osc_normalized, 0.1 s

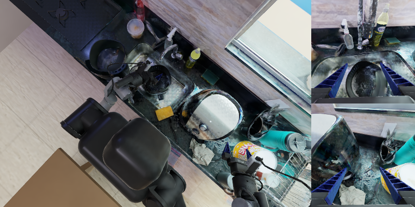R 344 -410 396, 76 33 -57, 38 -93 -3, 103. L 422 209 264, 90 -15 -41, -14 -99 5, 103. Camera 161 -4 1153, 10 7 -99, 66 -75 1

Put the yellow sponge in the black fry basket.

[0.000, 0.000, 0.000, 0.000, 0.000, 0.000, -1.00, -0.060, -0.058, -0.017, -0.020, 0.168, -0.004, -1.00]
